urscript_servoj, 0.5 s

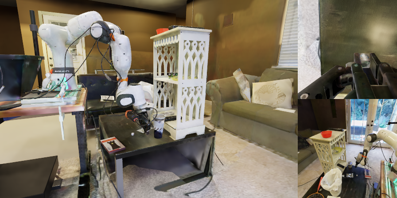R joints -37 74 4 -107 -28 192 -19, 489 -207 67, 24 5 -97, -20 98 0, 16. Camera 184 -1166 517, 31 93 -21, 95 -32 0
servoj([-0.6470, 1.2889, 0.0778, -1.8626, -0.4918, 3.3449, -0.3286])
rq_move(207)

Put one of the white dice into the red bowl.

servoj([-0.6369, 1.2942, 0.0727, -1.8558, -0.4933, 3.3459, -0.3187])
rq_move(254)
